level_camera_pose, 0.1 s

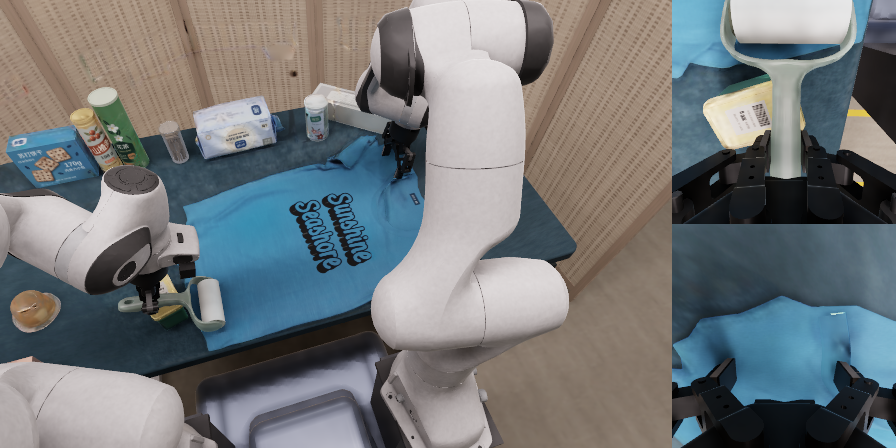R 149 850 836, -17 98 -6, 29 0 -96, 85. L -359 752 379, -24 97 -8, 31 0 -95, 24. Camera 861, 0 80 60, 100 0 0
R537712459483598494529500404085 L410688345476597492531500405024

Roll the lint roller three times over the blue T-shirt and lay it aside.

R537716459483598495529500404085 L410688345476597492531500405000
